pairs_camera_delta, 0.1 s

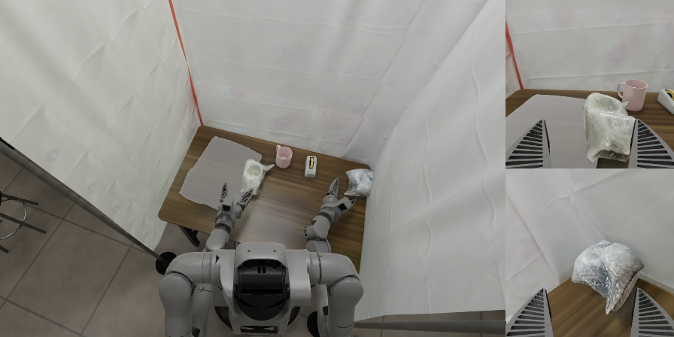R 446 103 1382, 58 -46 68, 62 79 1, 119. L -66 91 1338, 23 -63 74, 97 20 -13, 119. Camera 1375, 0 -48 -88

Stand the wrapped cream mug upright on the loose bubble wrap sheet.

R: position x=+0 y=+0 z=+0 rotation rx=+0.0 ry=+0.0 rz=-0.1 grip=+1 | L: position x=+14 y=-5 z=+6 rotation rx=-0.5 ry=-1.0 rz=+2.7
